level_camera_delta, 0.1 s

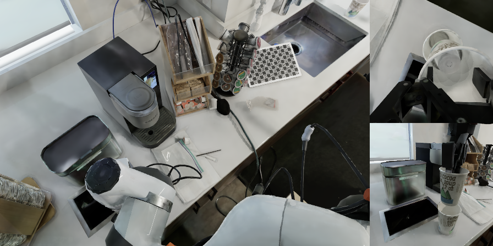R -154 780 109, 0 100 -1, -46 -1 -89, 52. Camera 1015, 0 89 46, 100 0 0

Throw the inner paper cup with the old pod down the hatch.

R455502537500482499501
